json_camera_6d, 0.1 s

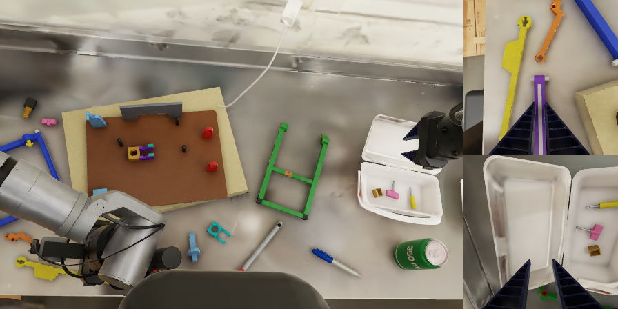R 413 -19 889, -7 10 99, -13 99 -11, 33. L -314 212 805, -62 24 75, 3 -94 33, 14. Camera 878, 14 -32 -94
{"right": {"position": [0.413, -0.019, 0.889], "rotation": [0.989, 0.140, 0.055, -0.133, 0.985, -0.108], "gripper": 0.033}, "left": {"position": [-0.314, 0.212, 0.805], "rotation": [-0.783, -0.227, -0.580, 0.032, -0.945, 0.327], "gripper": 0.014}}

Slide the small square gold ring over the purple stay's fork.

{"right": {"position": [0.413, -0.012, 0.890], "rotation": [0.953, 0.299, 0.048, -0.290, 0.947, -0.136], "gripper": 0.035}, "left": {"position": [-0.314, 0.212, 0.805], "rotation": [-0.783, -0.228, -0.579, 0.033, -0.944, 0.327], "gripper": 0.000}}
